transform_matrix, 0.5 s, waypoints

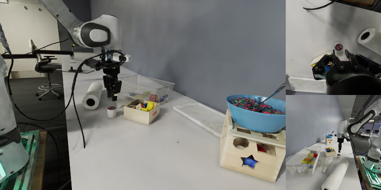R 408 86 102, -1 0 -100, -18 98 0, 46. Camera 213 -620 362, 43 85 -32, 90 -44 4
matrix: -0.983 -0.183 -0.005 0.408 -0.183 0.983 -0.001 0.086 0.005 0.000 -1.000 0.102; gripper: 0.046

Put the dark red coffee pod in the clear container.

matrix: -0.983 -0.183 -0.002 0.403 -0.183 0.983 0.001 0.087 0.002 0.001 -1.000 0.031; gripper: 0.068
